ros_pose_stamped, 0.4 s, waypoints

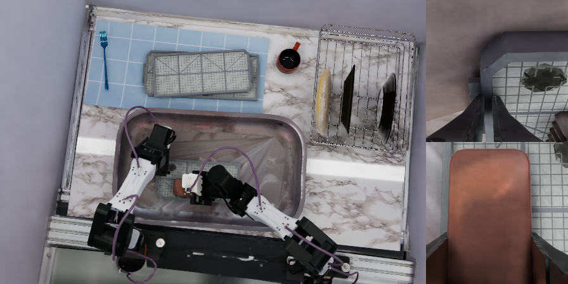R 189 131 53, -5 84 -54, 100 6 -1, 52. L 236 246 28, 7 0 -100, 5 -100 1, 7. Camera 148 55 1505, 14 2 -99, 13 -99 0
right_pose: {position: {x: 0.1894, y: 0.1307, z: 0.0527}, orientation: {x: -0.605, y: -0.637, z: -0.325, w: 0.350}}
right_gripper: {position: 0.0518}
left_pose: {position: {x: 0.2356, y: 0.2463, z: 0.0280}, orientation: {x: 0.999, y: 0.027, z: 0.037, w: 0.003}}
left_gripper: {position: 0.0068}

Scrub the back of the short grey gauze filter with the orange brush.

right_pose: {position: {x: 0.1884, y: 0.0628, z: 0.0454}, orientation: {x: -0.615, y: -0.646, z: -0.297, w: 0.341}}
right_gripper: {position: 0.0121}
left_pose: {position: {x: 0.2340, y: 0.2466, z: 0.0199}, orientation: {x: 0.999, y: 0.029, z: 0.035, w: 0.002}}
left_gripper: {position: 0.0000}
